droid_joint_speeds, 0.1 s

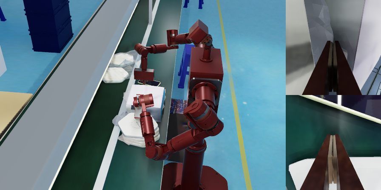R joints -43 39 42 -101 65 100 129, 390 -424 13, 0 -2 -100, -100 1 0, 0. L joints 41 93 -35 -95 -57 78 -74, 353 -24 99, 1 -71 -71, 0 -71 71, 0. Camera 122 1552 1300, 11 -82 -56, -99 -14 0

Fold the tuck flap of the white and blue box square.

[0.04, 0.01, 0.01, -0.02, 0.02, 0.05, 0.03, 1.00, 0.02, -0.01, 0.04, -0.02, 0.07, -0.01, 0.00, 1.00]
